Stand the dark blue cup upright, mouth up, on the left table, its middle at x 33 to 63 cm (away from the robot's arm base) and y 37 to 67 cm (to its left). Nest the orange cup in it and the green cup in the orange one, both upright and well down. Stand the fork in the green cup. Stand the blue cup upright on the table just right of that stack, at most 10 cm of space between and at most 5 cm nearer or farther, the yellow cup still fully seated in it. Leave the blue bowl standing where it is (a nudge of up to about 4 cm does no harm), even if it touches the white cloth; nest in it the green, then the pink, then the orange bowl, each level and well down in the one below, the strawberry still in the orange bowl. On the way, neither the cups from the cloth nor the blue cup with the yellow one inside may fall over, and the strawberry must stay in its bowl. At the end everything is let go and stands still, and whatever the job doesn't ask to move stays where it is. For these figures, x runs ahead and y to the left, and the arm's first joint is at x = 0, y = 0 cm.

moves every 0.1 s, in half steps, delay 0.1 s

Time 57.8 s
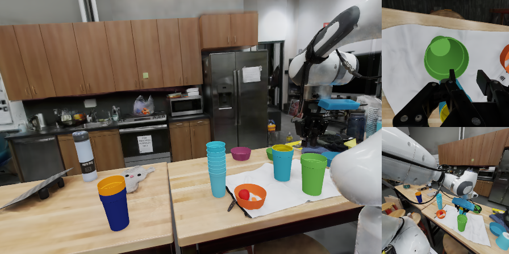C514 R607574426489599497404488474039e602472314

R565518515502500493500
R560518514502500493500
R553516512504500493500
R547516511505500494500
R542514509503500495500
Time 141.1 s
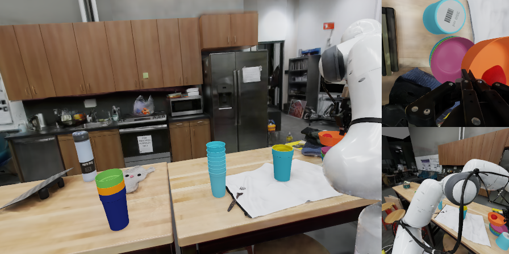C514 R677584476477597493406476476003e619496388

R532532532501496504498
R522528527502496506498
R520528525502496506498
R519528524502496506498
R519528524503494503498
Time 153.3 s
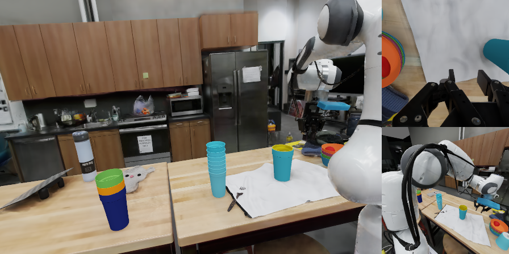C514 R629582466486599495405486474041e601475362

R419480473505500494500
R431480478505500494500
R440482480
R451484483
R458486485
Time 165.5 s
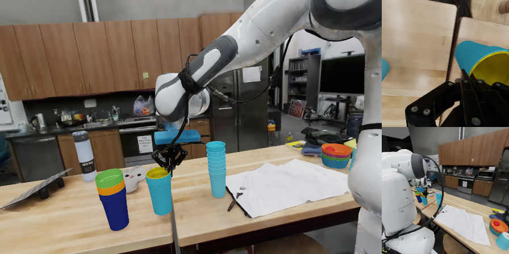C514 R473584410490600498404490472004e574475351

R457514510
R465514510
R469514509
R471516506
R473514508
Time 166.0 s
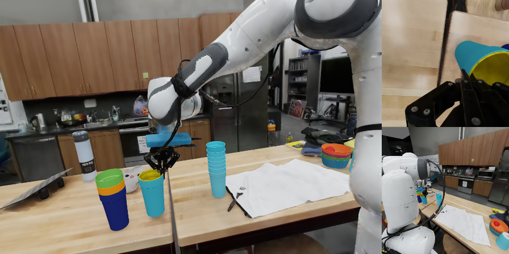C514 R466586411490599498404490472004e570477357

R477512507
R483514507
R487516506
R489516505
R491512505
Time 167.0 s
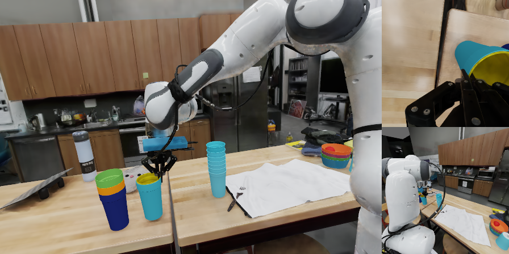C514 R464589412491600497404491473004e567479360

R494504502
hold
hold
hold
R504496499
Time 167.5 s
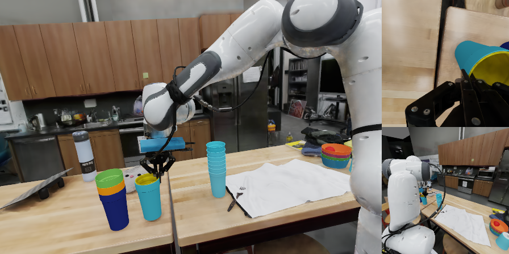C514 R462590412492600497404491474004e566480362

R504498499
R504498499
R504498499
R504498501
R504498501
R504498501
R504498499
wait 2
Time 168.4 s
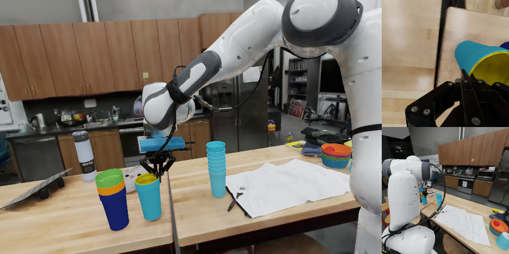C514 R462590412492600497404491474004e566480362

hold
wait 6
R502508499
R500514500
R500516500
R497514503501500502525
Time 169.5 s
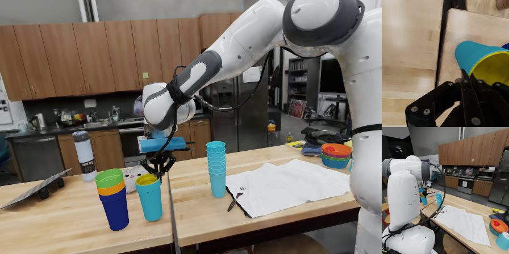C514 R463590412493600497404492474004e566480361

R495510504501500502525
R492508507503500503523
R492506507503500503513
R492506507
R492506507
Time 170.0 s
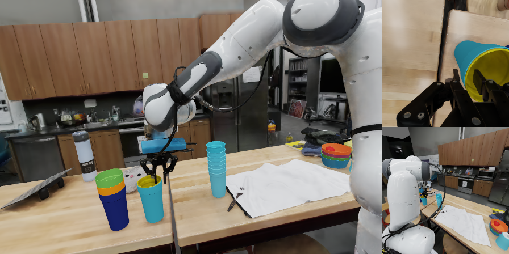C514 R464591412493600497404492474029e566480361

R493508504
R495506504
R497506503
R497504503
R498504501
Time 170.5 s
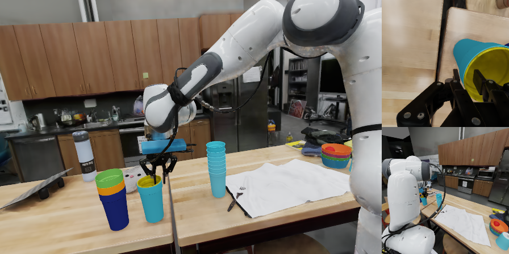C514 R463591412492600498404491474029e566480361

R498504501
hold
hold
hold
hold
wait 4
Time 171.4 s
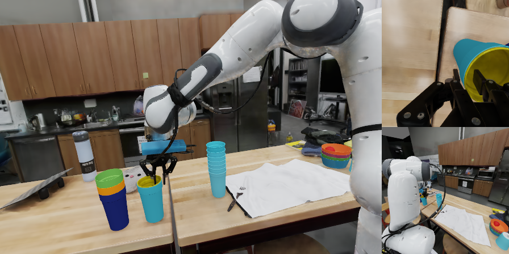C514 R463592412492600498404491474029e566480362

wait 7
R501488502
R501478502
R511456501499502498500
R523438500499504498500
R550428494499514496500
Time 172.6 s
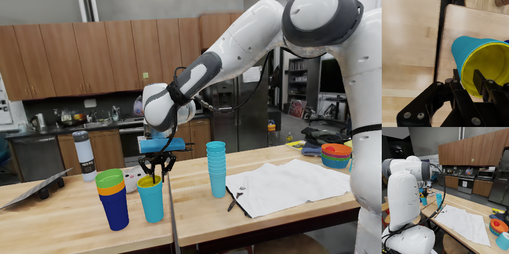C514 R462589413491600499404491474029e567480361

R574426489498522494500
R597444484500532494500
R615464481500536494500
R608484477500532494500
R614492475500534494500
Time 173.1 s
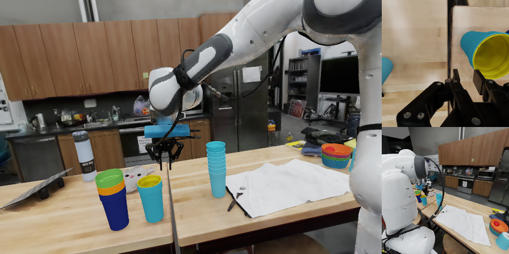C514 R472579415493600502401493489029e573475353

R616496475500538494500
R605496476501534496500
R608496477501536496508
R612494476503538495508
R602496479501534496506
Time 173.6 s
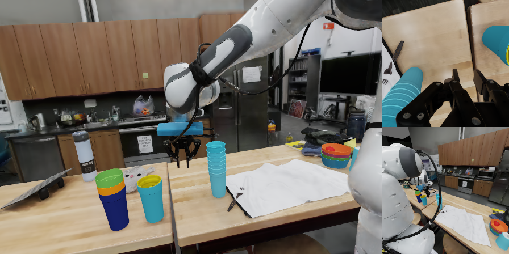C514 R488577414497600505401497510034e581471343

R604506478503534495500
R608518477503536495500
R593520477501530498500
R588538479501528498500
R582554480502528499500
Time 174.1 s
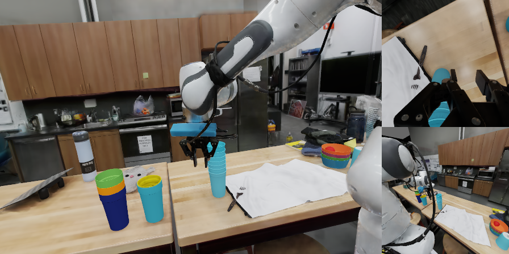C514 R504579412502600507405499530037e586470334

R572558483502526499500
R568570484502524499500
R565576487502522499500
R561576488503520497500
R552562491503516497500
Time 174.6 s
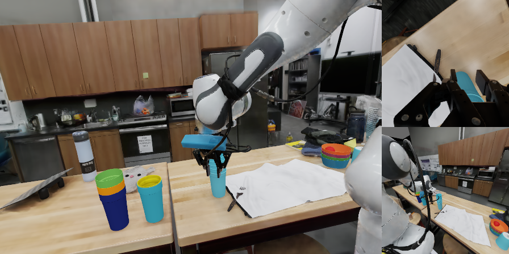C514 R514589411503600507410499544037e588470331

R543556492503512497500
R536550494501510498500
R534548494501510498500
R530544495501508498500
R526540495501506498500
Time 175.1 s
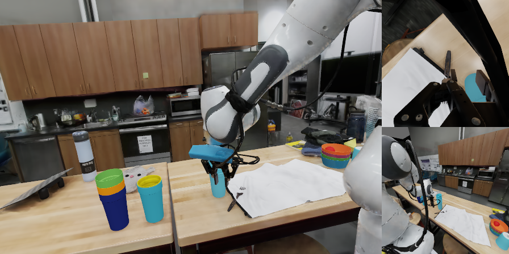C514 R520598410504600508414499551037e587470332

R523534493501506498500
R521530494
R521528494499504498500
R521528494499504498500
R519528494
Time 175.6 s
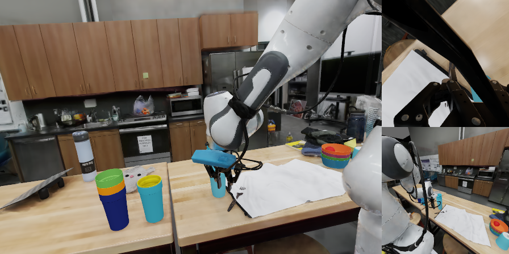C514 R523602410505600509416499554037e587470334

R517524495
R515518496
R513514494
R511512495
R511512495
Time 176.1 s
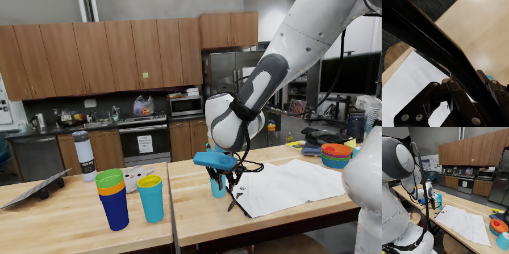C514 R523603410505600508416500555037e586470334

R511512495
R511510495
R508508498
R504504499
hold
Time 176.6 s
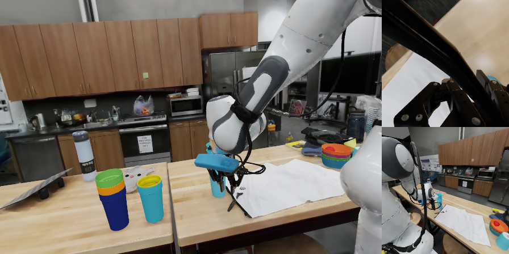C514 R525605410506599508416500555037e586470334

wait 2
R501510502
R501522504
R504546507
R505560509499502498500
R505560509
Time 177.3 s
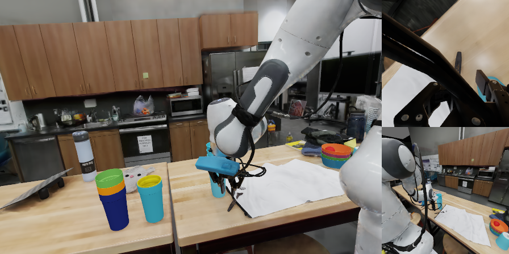C514 R526608410506599510416500555037e585470337

R502556508498502501495
R500548506498502501495
R500540506
R497532505
R497526505
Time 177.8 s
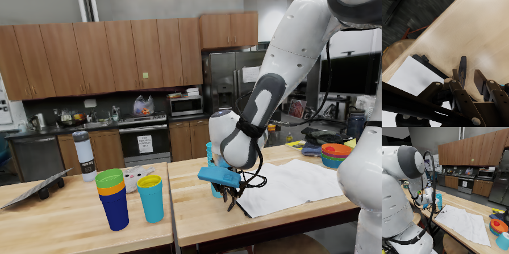C514 R527617411507599510417500555031e582472346

R497518505
R498516507
R498516509
R498518509
R498516509
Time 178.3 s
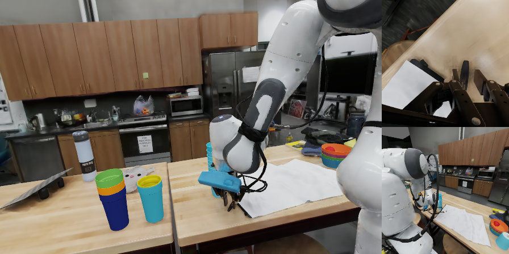C514 R527621411507599510417500555031e581473350

R496510509498500501490
R497506511498500501490
R498502513498500501492
R498500513
R499500511
